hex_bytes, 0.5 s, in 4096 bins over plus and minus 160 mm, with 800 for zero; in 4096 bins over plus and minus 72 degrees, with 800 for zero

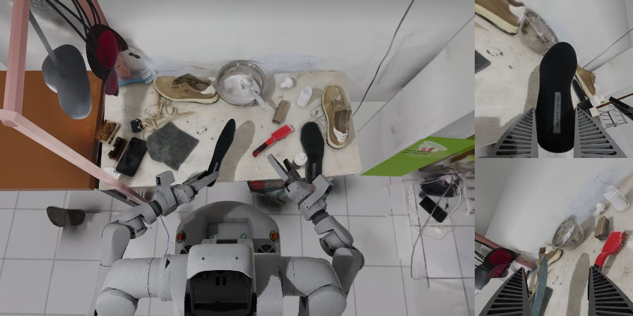R 163 1091 329, -46 28 84, 62 78 8, 101. L -89 1182 298, 70 42 58, 64 -72 -25, 62. Camera 1302, 1 96 29, 100 -1 0

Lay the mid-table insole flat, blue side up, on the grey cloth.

6DA70FA469B676FAEC27A9E1A87A4063D8AC53EBF4
